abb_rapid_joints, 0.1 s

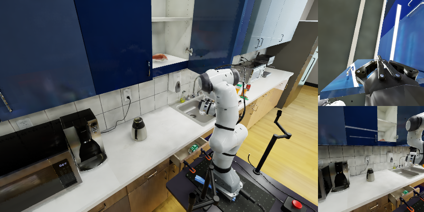R joints -6 19 -30 -140 -145 47 140, 377 -411 579, 8 -40 91, 96 -21 -18, 0. Camera -247 695 994, 67 -54 -52, -63 -78 0
MoveAbsJ [-6.0,18.6,-30.1,-140.3,-144.8,47.4,139.9], vmax, fine, tool0;
g_MoveTo 0.0;

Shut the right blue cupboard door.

MoveAbsJ [-5.0,13.4,-30.9,-143.8,-147.3,48.9,138.0], vmax, fine, tool0;
g_MoveTo 0.2;
